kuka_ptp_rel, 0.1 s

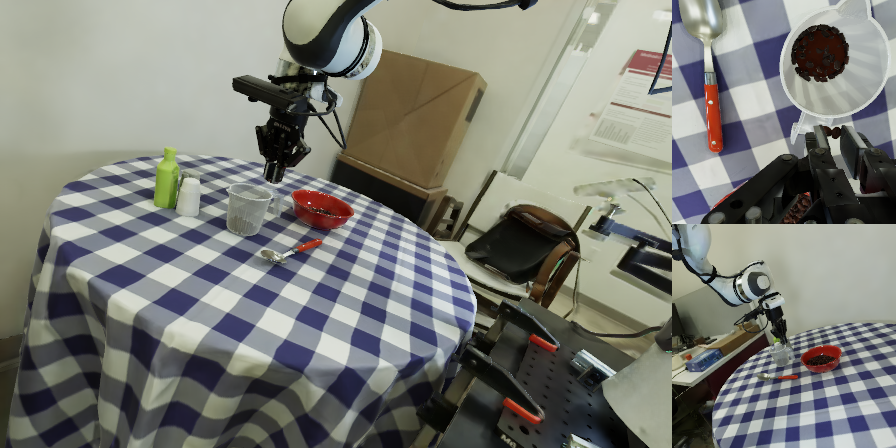R joints 3 40 0 -96 -1 137 85, 682 33 117, 2 1 -100, 99 16 2, 13. Camera 200 500 314, 50 -79 -36, -74 -61 30

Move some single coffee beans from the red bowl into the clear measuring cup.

PTP_REL {A1 0.30, A2 0.09, A3 0.01, A4 0.22, A5 0.00, A6 -0.17, A7 0.30}
GRIP(0.0)
